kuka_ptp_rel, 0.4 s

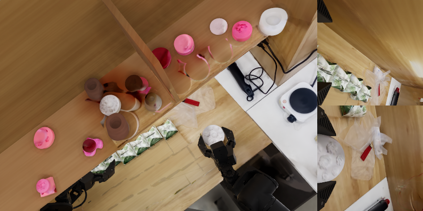R joints -35 -53 55 -117 -71 29 -27, 521 -86 73, 69 42 -60, 51 -86 -2, 87. L joints 30 17 37 -150 15 63 -37, 375 333 129, 78 -24 -57, -29 -96 0, 108. Camera 319 -164 1309, 22 24 -94, 16 -96 -21

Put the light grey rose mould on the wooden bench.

R: PTP_REL {A1 1.85, A2 1.68, A3 1.77, A4 3.21, A5 3.99, A6 -3.01, A7 1.75}
R: GRIP(73.0)
